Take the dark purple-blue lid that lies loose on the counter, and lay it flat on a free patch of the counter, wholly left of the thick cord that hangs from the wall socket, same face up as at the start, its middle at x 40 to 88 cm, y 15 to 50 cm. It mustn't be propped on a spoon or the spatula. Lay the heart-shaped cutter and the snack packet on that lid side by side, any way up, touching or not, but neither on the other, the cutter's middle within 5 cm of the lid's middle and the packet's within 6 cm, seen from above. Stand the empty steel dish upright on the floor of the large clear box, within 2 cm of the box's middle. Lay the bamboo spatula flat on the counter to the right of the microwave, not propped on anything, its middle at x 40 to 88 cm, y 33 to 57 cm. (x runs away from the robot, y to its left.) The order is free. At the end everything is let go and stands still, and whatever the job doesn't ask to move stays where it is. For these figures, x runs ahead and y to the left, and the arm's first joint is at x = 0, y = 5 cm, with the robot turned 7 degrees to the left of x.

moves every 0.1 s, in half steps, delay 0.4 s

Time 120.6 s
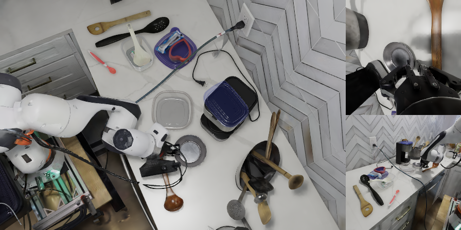C572 R502836315549587503413549492019e381716319

R492506501
R492506501
R492506501
R492506501
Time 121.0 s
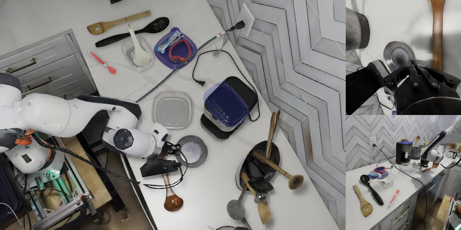C572 R503836315549587503413549492005e381716319

R492506501
R492506501
R492506501
R492506501
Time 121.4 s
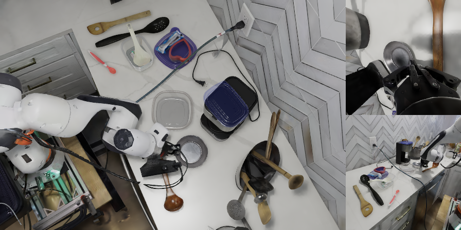C572 R503836315549587504413549493005e381716319

R492506501
R492506501
R492506501
R492506501
